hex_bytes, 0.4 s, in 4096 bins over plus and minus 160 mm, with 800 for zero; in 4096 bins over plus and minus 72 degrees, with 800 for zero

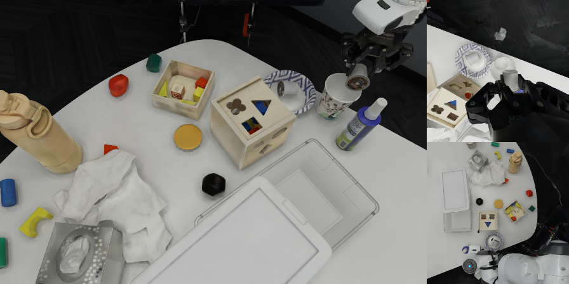R 331 527 443, 3 100 0, 96 -3 -27, 40. Camera 704, 0 89 45, 100 0 0

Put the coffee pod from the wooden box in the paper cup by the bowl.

82778F803805806807FF6
